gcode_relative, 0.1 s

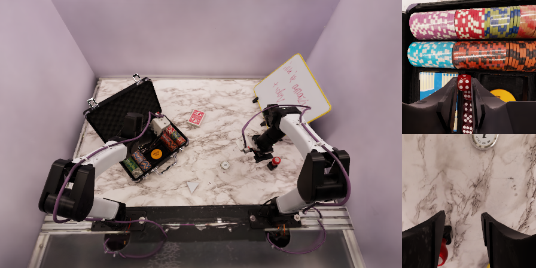R 230 -237 96, -18 45 -88, 93 37 0, 48. L 339 184 62, 60 -46 -66, -73 -65 -21, 16. Camera -135 12 889, 51 -3 -86, -2 -100 2

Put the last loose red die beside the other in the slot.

T1 G91 G1 X0.0 Y0.0 Z0.0 A0.0 B0.0 C0.0 S47.0
T2 G91 G1 X0.8 Y0.7 Z-2.8 A0.0 B0.0 C0.0 S1.2
